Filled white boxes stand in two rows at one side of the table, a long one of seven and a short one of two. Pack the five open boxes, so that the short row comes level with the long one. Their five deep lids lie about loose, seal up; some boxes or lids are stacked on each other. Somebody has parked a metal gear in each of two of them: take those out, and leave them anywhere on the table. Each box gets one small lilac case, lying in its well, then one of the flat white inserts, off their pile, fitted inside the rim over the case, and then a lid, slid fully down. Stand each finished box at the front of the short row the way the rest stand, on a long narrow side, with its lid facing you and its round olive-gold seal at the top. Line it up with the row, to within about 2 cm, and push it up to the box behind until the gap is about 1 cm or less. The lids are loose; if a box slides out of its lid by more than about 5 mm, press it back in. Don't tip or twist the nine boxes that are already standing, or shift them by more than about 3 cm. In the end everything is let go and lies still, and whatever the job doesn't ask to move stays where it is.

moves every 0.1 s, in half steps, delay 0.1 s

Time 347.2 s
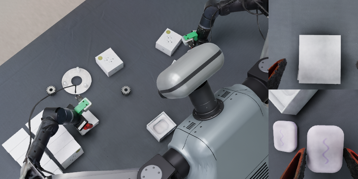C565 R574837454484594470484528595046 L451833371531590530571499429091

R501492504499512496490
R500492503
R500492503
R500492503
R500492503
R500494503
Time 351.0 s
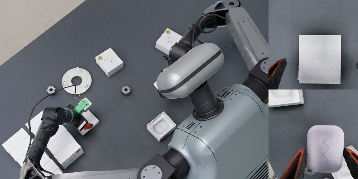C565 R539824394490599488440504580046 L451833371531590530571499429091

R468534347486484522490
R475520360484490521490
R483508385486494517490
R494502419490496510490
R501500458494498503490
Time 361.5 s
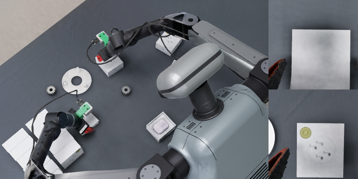C565 R473827446474591533578500562091 L451843370531590530571499430091

hold
hold
L500500500500500500460
L500500500500500500460
L500500500500500500460
L500500500500500500460
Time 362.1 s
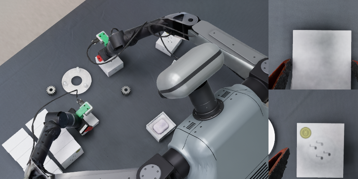C565 R473827446474591533578500562091 L451843371531590530571499430076

L500500500500500500460
L500500500500500500460
L500488500
L500476500
L499472499
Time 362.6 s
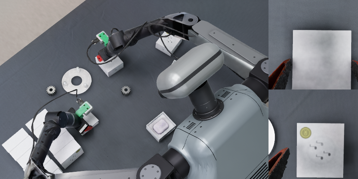C565 R473827446474591533578500562091 L451841372530590531571500429076

L503484494
L503496492
L503500492
L503500492
L503502492
L503500494
L501500496
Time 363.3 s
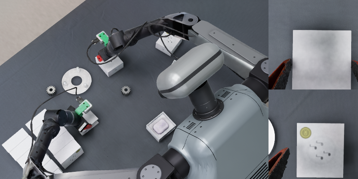C565 R473827446474591533578500562091 L451839371530590530571500429076

hold
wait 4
L513500502
L547496505494502497490
L588490510490508496490
L623484514489514494490
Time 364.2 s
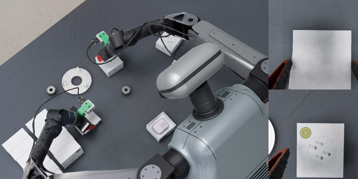C565 R473827446474591533578500562091 L458838370532591526572494430076

L645478515487516496490
L646472506487516498490
L636470499491516503490
L615470494496514504490
L588476493497510503490
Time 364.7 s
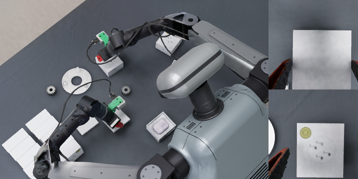C565 R473827446474591533578500562091 L491832369535593512565485426076

L552484496500506503490
L521492502
L504496504
L500498506
L500498506
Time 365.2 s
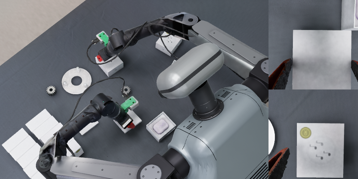C565 R473827446474591533578500562091 L497830368535593511563485424076

hold
hold
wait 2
L510502499
L535502491497502503490
L572502483497504503490
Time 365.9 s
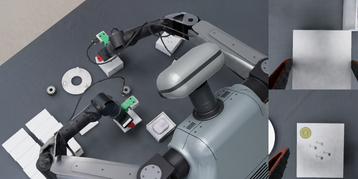C565 R473827446474591533578500562091 L498830368532594511564487425076

L604500477499506501490
L618494475503504500490
L618486475506502500490
L606480474509502497490
L587480480510502496490
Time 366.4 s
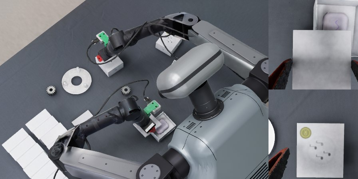C565 R473827446474591533578500562091 L523828362530594513566489425076

L554486487507500496490
L524494493
L507498499
hold
hold
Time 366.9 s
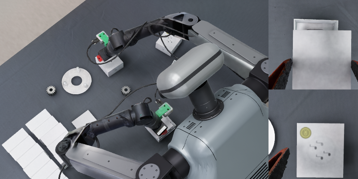C565 R473827446474591533578500562091 L530826361532593516565491425076

hold
L503512503
L508530509
L511536511
L507522507
L501506504
hold
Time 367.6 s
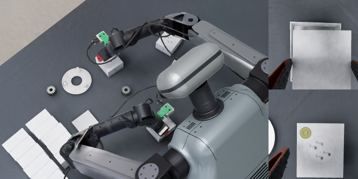C565 R473827446474591533578500562091 L532830362533593516565490425076

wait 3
L499506504
L503510506
L506514509
L508514506
L507510507
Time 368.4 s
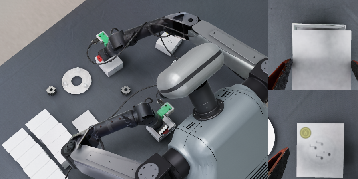C565 R473827446474591533578500562091 L532833364532593516566491425076

L504504507
L504502507
L504500507
L506500509
L506500509
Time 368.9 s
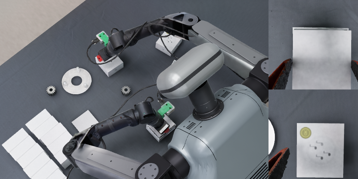C565 R473827446474591533578500562091 L533833365532593516566491425076

L503504506503500503490
L501506501508500506490
L504506499510502507490
L507506493508502506490
L507504496506502500490
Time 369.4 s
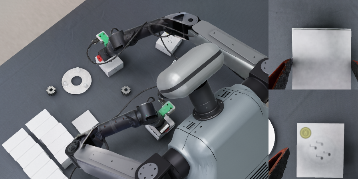C565 R473827446474591533578500562091 L532835367527594522566499425076

L507502493504502496490
L503502494504500496490
L502504493503500494490
L502502493504500493490
L500500494504500493490
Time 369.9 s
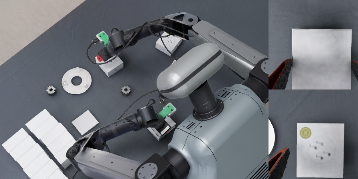C565 R473827446474591533578500562091 L533835367530592526565500424076

L499500493503500494490
L500500494503500494490
L500500494501500496517
L500502494500500497517
L501500496500500497514
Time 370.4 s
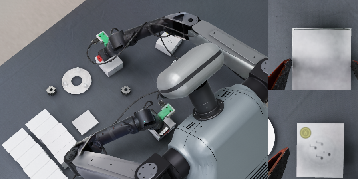C565 R473827446474591533578500562091 L533835366532591527565500424090

L503500497
hold
hold
hold
L501488499
L500476500
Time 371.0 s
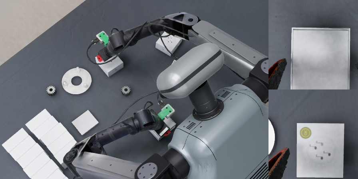C565 R473827446474591533578500562091 L533835366533590527565499424091

L499468501
L497468503
L500468500
L501468501
L501468501
